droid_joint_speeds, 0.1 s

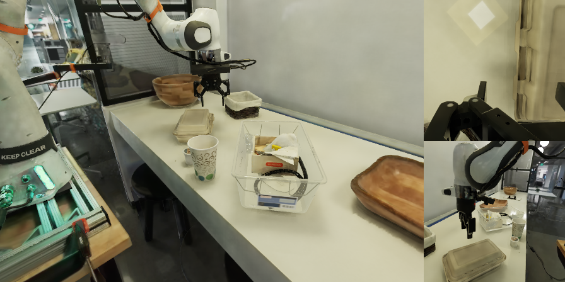R joints -12 26 10 -114 -10 141 -40, 615 -23 119, 2 -1 -100, -69 72 -2, 81. Camera 28 -699 410, 57 68 -46, 75 -66 -5

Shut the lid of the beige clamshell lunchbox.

[0.00, -0.17, 0.05, 0.01, 0.05, -0.17, -0.01, 0.10]
